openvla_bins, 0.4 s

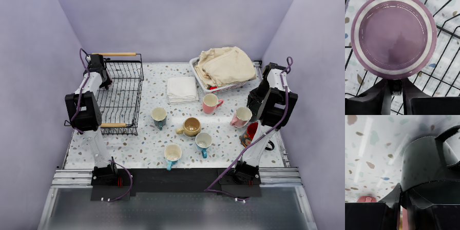R 426 -52 1044, 1 51 86, 49 75 -45, 9. L -388 -175 1091, -29 -10 95, 89 -39 23, 12. Camera 957, -1 -49 -87

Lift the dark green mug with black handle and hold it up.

128 128 128 129 127 128 0 128 134 134 126 128 129 0
